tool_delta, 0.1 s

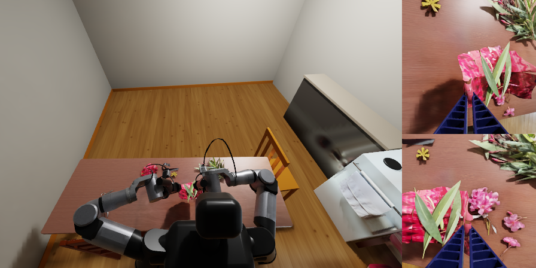R 27 985 438, -19 90 40, 98 13 18, 9. L -123 986 412, 30 88 37, 92 -36 12, 9. Camera 1168, 2 74 67, 100 -2 0

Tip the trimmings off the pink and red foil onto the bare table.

R498530494498500499491 L492529510496499501491
